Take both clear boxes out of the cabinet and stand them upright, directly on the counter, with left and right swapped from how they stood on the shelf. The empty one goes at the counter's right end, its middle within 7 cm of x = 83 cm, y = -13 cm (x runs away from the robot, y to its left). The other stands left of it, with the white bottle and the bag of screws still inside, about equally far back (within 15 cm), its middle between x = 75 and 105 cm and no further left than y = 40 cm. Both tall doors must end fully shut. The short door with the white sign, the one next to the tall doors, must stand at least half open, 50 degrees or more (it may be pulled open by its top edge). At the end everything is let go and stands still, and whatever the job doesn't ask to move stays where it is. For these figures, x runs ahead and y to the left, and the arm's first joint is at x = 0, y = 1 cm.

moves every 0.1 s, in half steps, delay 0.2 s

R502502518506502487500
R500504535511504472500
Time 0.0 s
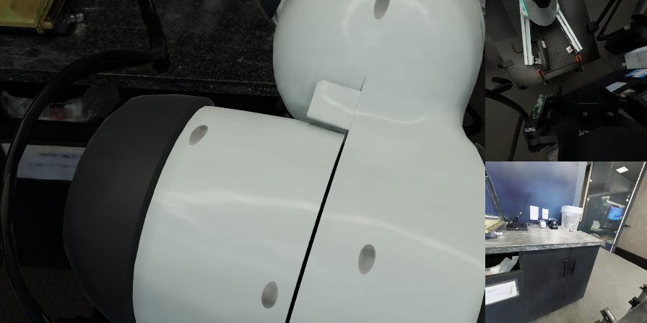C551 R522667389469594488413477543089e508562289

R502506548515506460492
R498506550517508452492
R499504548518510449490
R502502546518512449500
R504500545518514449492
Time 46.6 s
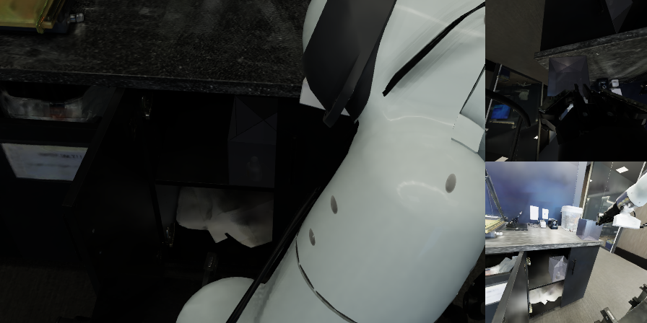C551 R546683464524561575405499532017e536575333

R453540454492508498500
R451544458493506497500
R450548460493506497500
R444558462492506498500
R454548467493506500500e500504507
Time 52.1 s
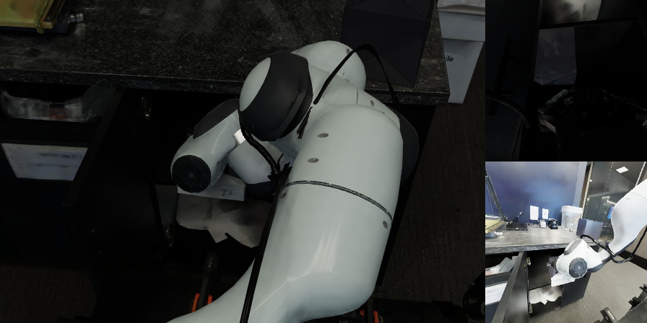C551 R485763491511558581401500514023e523639378

hold
hold
hold
hold
hold
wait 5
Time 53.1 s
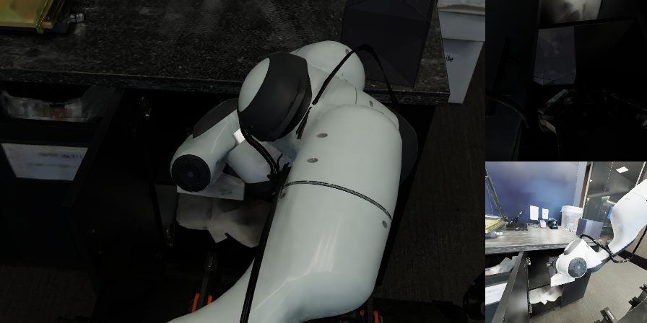C551 R485763491512558581401500515023e523639378

hold
hold
hold
R510510513497496499500
R516522526496490500500
R517534543498492501500
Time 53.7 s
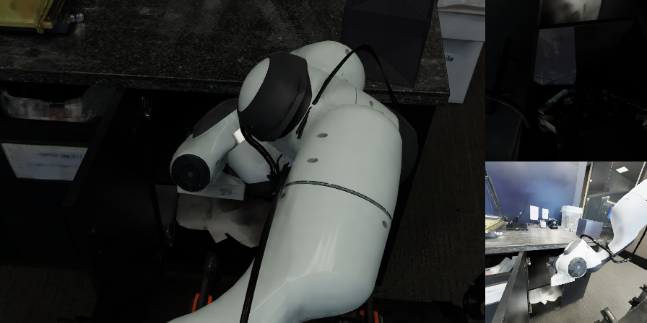C551 R486763491511559580401500513023e523641378

R516544556503494501500
R507550557504496500500e458584505
R498556550504496500500e447586505
R493550542506496499500
R491544539
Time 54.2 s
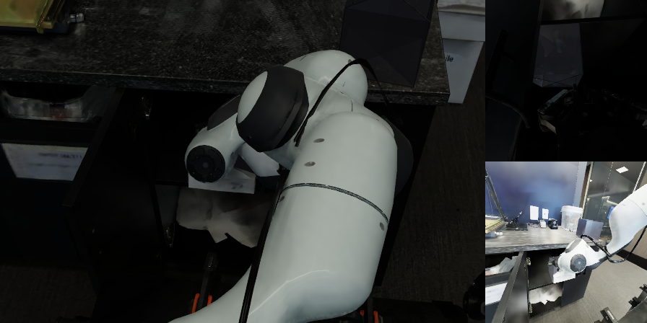C551 R489768497509560580401501510023e522646379

R493538530
R500536523e458556497
R503532517e460544496
R504526514
R498516513503502505500
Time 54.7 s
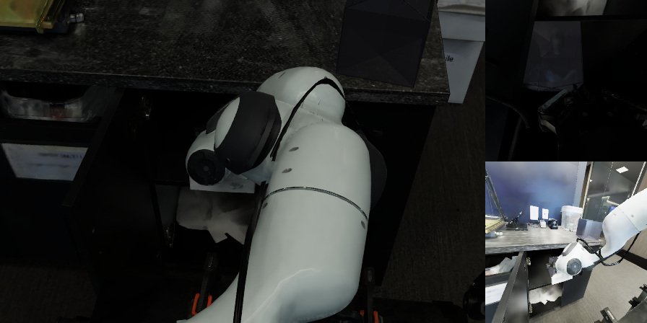C551 R489773501508559581400503508023e515654379

R499514510501502506500
R503514505501504506500e473518498
R507516503500504504500e471516499
R504514502
R498510504
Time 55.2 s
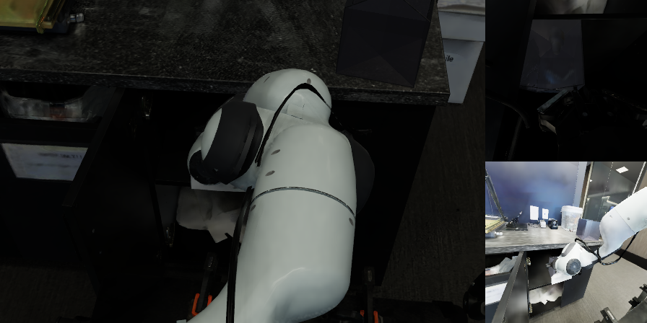C551 R489774502508559581400502508023e512656379

R498508501502502503478
R504510500501502502478
R506510499501502502482
R504508500500502500493e490504499
R493498500500498500500e487498501
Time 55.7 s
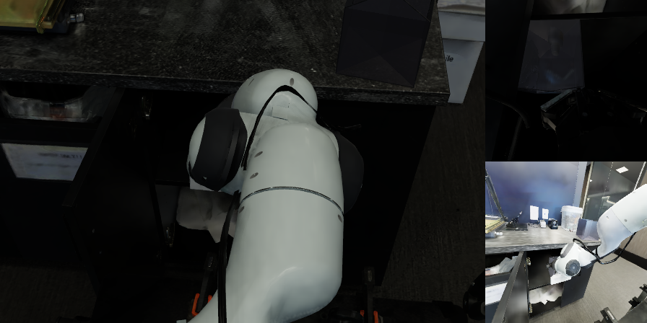C551 R488774503508558581400501510004e508657379

R482490502500496500500
R462488502498494501500
R447486505500494500497
R441484508500494500497
R456484508501494497497
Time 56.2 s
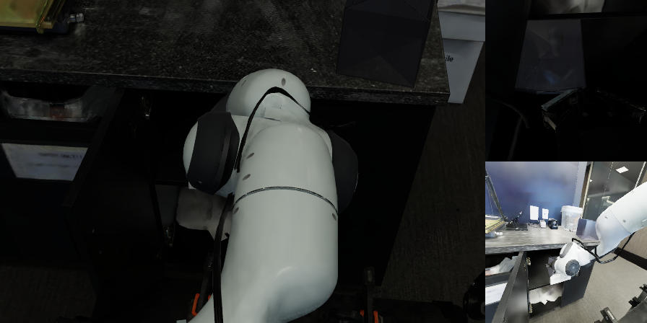C551 R485774503506558581400499508004e506658379

R465486508500496496497
R476488507501496494497
R481488507500496493497
R483488506500496493497e478496499
R483488506500496493497e477496500
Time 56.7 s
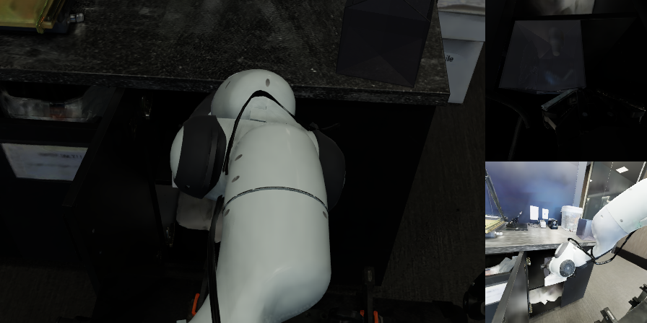C551 R477774503504558581400497507004e503658379

R480488505501496494497
R478486506
R484486508
R495486508
R502488508
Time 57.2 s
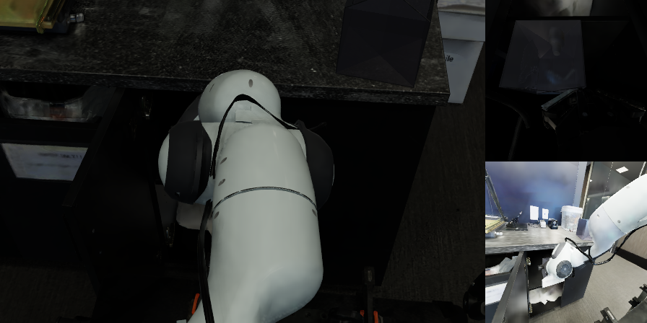C551 R472774503504559581400499505004e500658378

R505490509
R507490507
R507490507
R506490506
R503492505
R502494503
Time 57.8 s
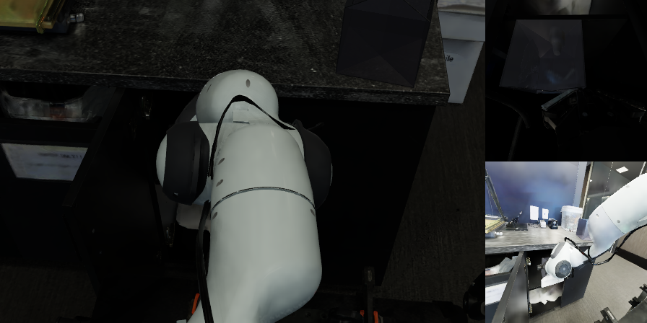C551 R472773503504558581400499506004e499659378

R501494502
R500496500
hold
hold
R490484476
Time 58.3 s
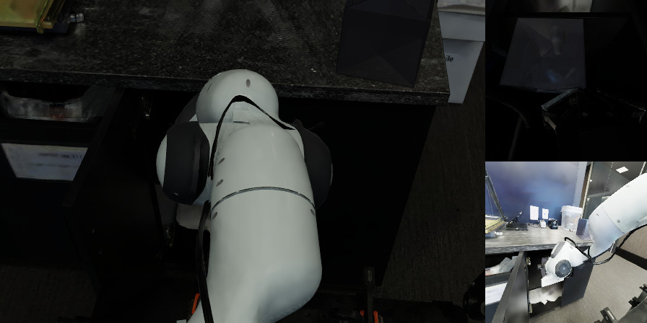C551 R472773504504558581400500505004e499658379

R479470450499502498497
R468458426
R469458430
R471446422497500502497
R477440413e513368499
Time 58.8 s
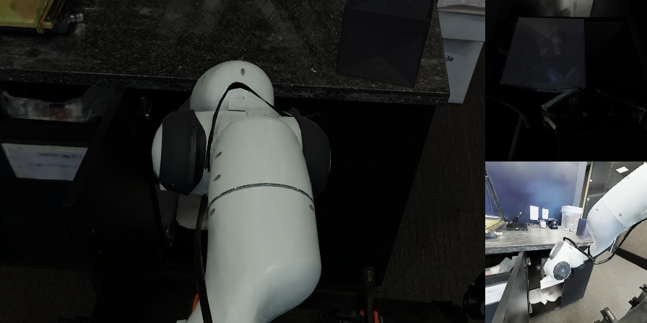C551 R469770498506558581400502506004e498649379

R480436402495502503497e520364495
R485446415
R491430398
R499414383
R510396367498502504497e544336464
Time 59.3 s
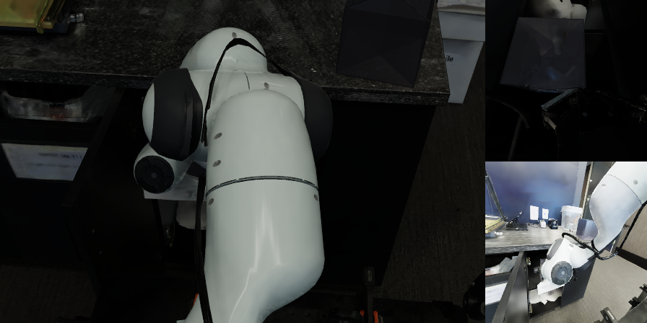C551 R465764487506560579400503506004e498634379

R509408392e546366467
R517398386
R527392383
R528382370502498503497
R519400397e546382441
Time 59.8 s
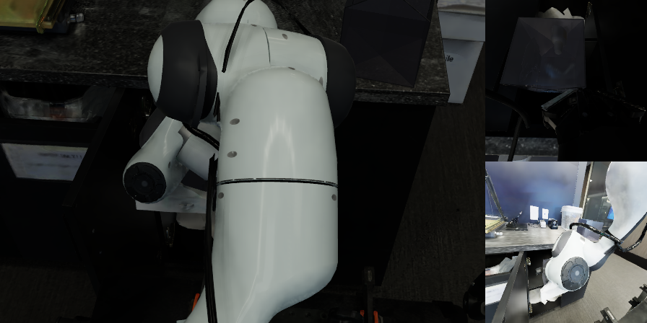C551 R467752470508563577400503508004e503615375

R517388398503498505497e546378430
R519378397503498505497
R523360399505498504497
R518382423506498501497
R516368427507498503497e514386397
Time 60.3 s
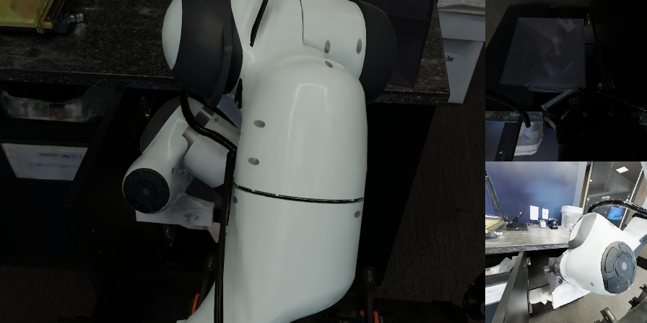C551 R471738454508565576400502508004e509597365

R511354437507500503497e509386384
R509336443505500504497
R512320458
R512356469
R510352478508498498497
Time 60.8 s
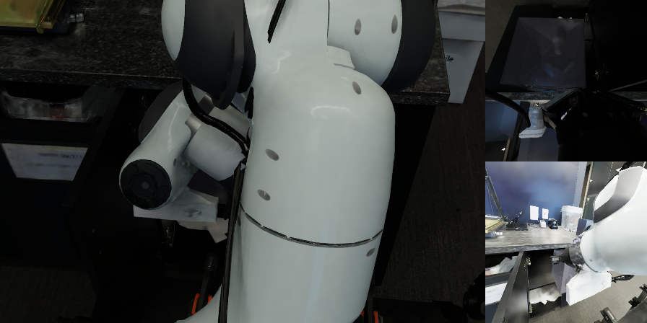C551 R473714445507564577400500509004e510579349

R508350483508498498497
R506338487506498499497
R508324505508498498497
R510318517508498498497
R511334549510498496497
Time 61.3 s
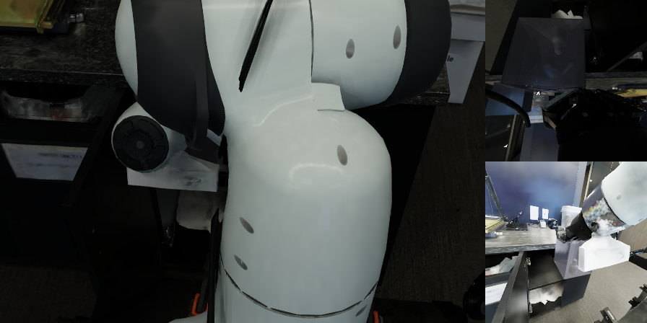C551 R475693445507562578400500509004e507569333

R511352580508498498497
R511396599506498499497
R509434607
R506466609
R500488584
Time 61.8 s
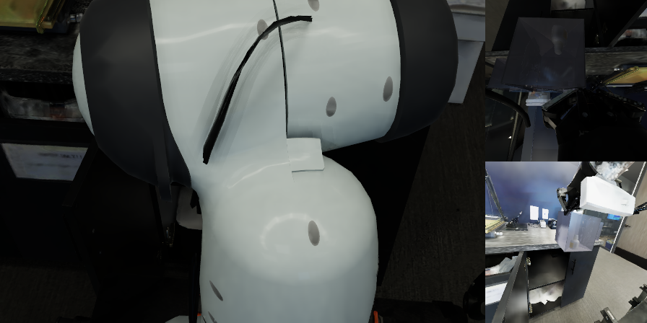C551 R477668457510558581401501511004e505565324

R496500589499494503497
R496502596499494503497
R497498610
R495494592
R496496596
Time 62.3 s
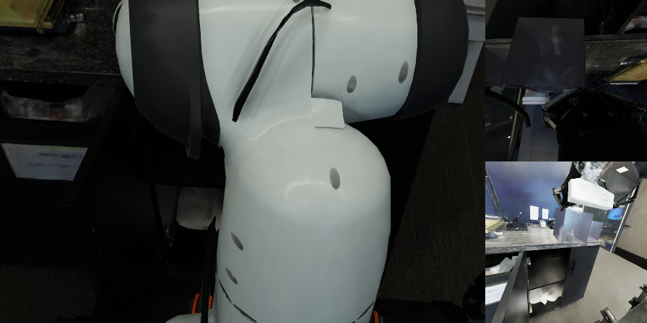C551 R479668472509559580401501510004e510570335

R496498601
R496496613504498500497
R495494595
R493506596
R492514594
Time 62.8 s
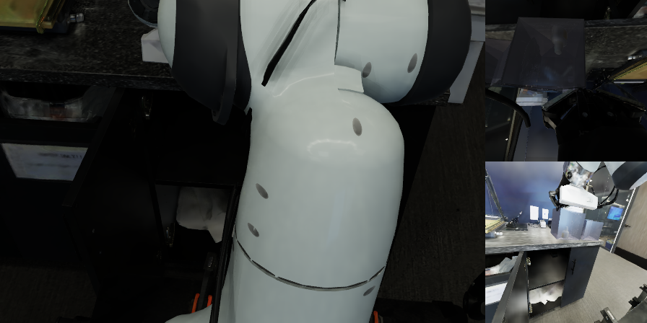C551 R480669486508559580400501510004e514577346

R494516593
R494526579
R494532562
R493532546
R492524537
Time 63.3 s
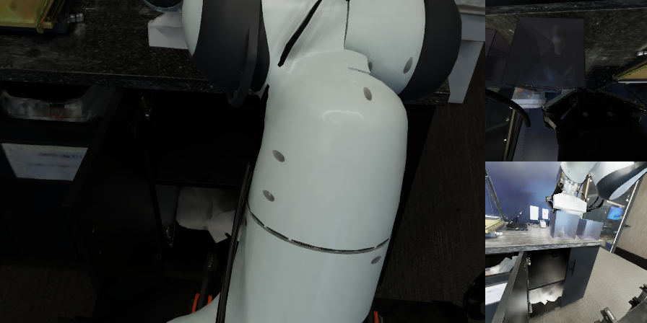C551 R481674496508560580400500510004e516584354

R494510532506498499497
R495506526506498499497
R496510521506498499497
R495512519506498499497
R495516519
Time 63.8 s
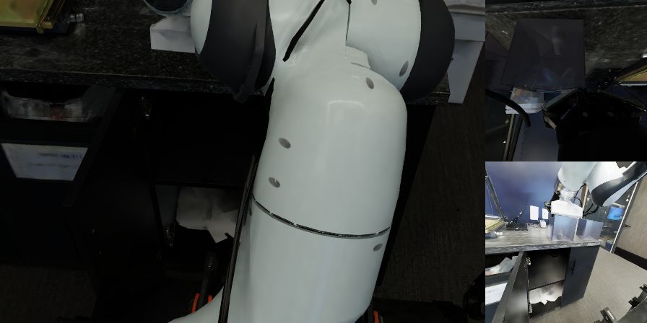C551 R481678499508560580400501510004e516588358

R495518519
R494518518507502503497
R496514517505502504497
R495512515505502504497
R496512512505502504497
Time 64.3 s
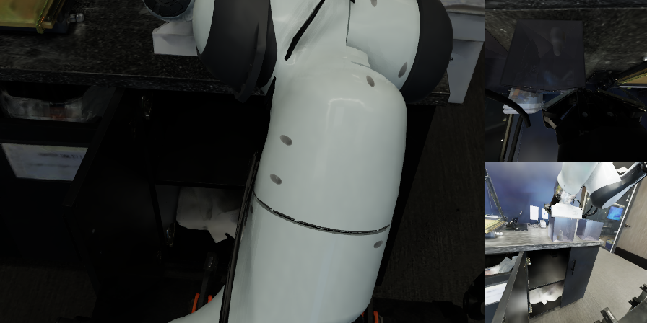C551 R481680500508559580400503508004e517589359

R496512512
R496512512
R496512512
R496512512
R495512508
